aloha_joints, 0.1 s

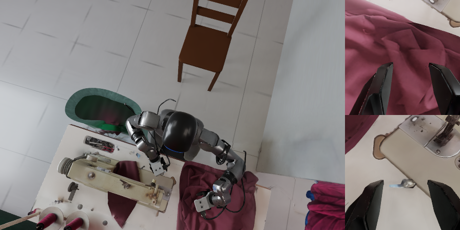R joints -15 -32 29 -47 50 66 -22, 206 -26 34, 52 51 -69, 69 -73 -2, 47. L joints -34 71 -3 -23 -12 71 -72, 269 193 113, 29 -43 -86, -82 -57 1, 40. Camera 146 16 1201, -22 -7 -97, -30 95 0
[-0.590, 1.235, -0.046, -0.399, -0.203, 1.231, -1.265, 0.49, -0.260, -0.551, 0.498, -0.817, 0.881, 1.156, -0.387, 0.58]

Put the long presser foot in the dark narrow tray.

[-0.590, 1.235, -0.046, -0.399, -0.203, 1.231, -1.265, 0.49, -0.269, -0.546, 0.507, -0.814, 0.881, 1.161, -0.384, 0.59]
